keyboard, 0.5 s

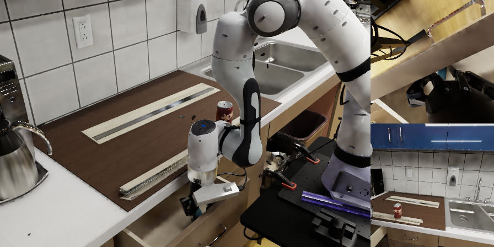R 50 843 857, 0 100 -1, -92 0 -38, 50. Camera 881, 0 50 87, 100 0 0

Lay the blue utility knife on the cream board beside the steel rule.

-
